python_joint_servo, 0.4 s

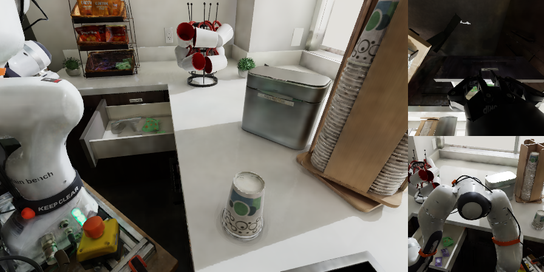R joints 50 20 17 -126 -39 128 138, 266 437 -28, 30 -28 -91, 68 73 0, 30. Camera -64 -502 407, 68 48 -55, 58 -81 0
arm.servo_j([0.869, 0.342, 0.305, -2.198, -0.680, 2.242, 2.413])
arm.gripper.move(0.030)

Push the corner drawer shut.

arm.servo_j([0.881, 0.420, 0.276, -2.168, -0.752, 2.261, 2.466])
